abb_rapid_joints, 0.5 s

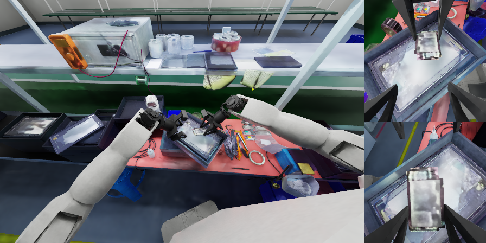R joints -18 -61 30 112 -22 -34 62, 474 -198 252, 4 67 -74, 99 -15 -8, 51. L joints 42 32 -54 -105 9 42 62, 496 -82 282, -6 -69 -72, -99 13 -5, 75. Torso joints -263. Base. Head -18 50. Camera 170 39 788, 59 -21 -78, -36 -93 -1
T_ROB_R: MoveAbsJ [-17.8,-61.4,30.1,112.3,-22.2,-33.8,62.3], vmax, fine, tool0;
T_ROB_R: g_MoveTo 50.8;
T_ROB_L: MoveAbsJ [41.6,32.2,-54.1,-105.4,9.3,41.5,61.8], vmax, fine, tool0;
T_ROB_L: g_MoveTo 74.6;
Set_torso [-262.8];
Set_base [0.0,0.0,0.0];
Set_head [-18.0,49.6];

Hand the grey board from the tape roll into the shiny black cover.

T_ROB_R: MoveAbsJ [-23.3,-57.4,34.0,110.8,-19.2,-34.1,64.4], vmax, fine, tool0;
T_ROB_R: g_MoveTo 37.8;
T_ROB_L: MoveAbsJ [41.6,30.7,-54.8,-104.6,8.9,41.7,60.9], vmax, fine, tool0;
T_ROB_L: g_MoveTo 75.8;
Set_base [0.0,0.0,0.1];
